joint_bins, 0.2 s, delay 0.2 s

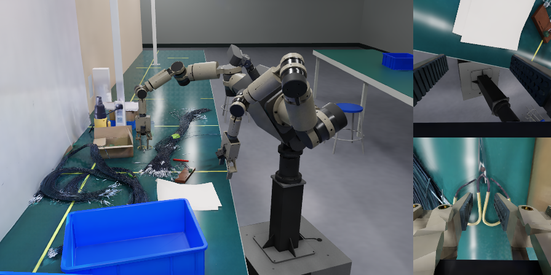R joints 25 57 144 36 -59 59 -76, 657 -523 16, 0 0 -100, 96 -29 0, 30. L joints -97 73 57 -122 -162 34 -37, 471 241 164, 1 -34 -94, 0 -94 34, 76. Base. Head -21 66. Camera 1046 1626 859, -32 -88 -34, -94 34 0

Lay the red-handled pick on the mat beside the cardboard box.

132 127 128 130 128 131 129 101 128 128 128 128 128 128 128 255 128 128 128 128 128
